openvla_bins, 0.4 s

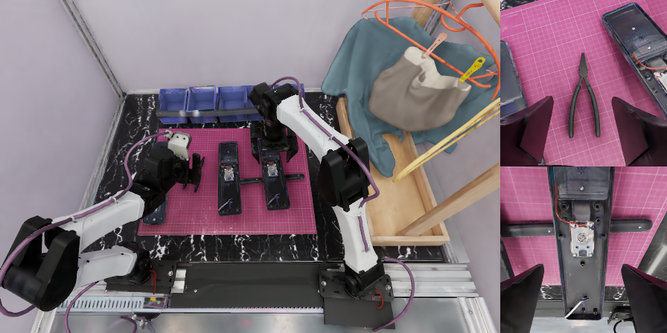R 74 -28 874, 2 42 91, 100 -7 1, 86. L -197 -4 885, 26 -46 85, 96 25 -15, 68. Camera 857, -1 -51 -86

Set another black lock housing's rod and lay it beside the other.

done
